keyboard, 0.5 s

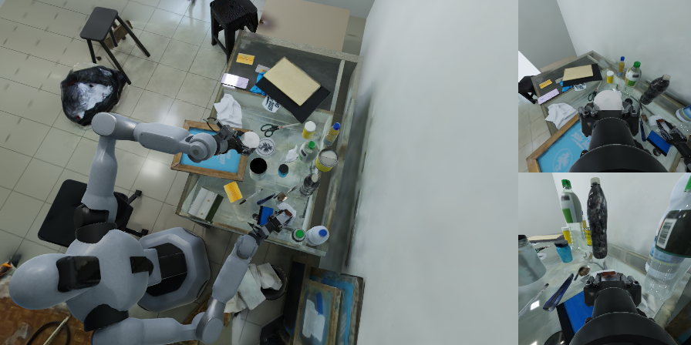R 151 1422 208, 72 43 55, 60 1 -80, 46. L -36 1127 481, 55 74 38, 57 0 -82, 86. Camera 1441, 0 96 29, 100 0 0

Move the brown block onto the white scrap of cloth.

R> r6 w1 z16 L> x41
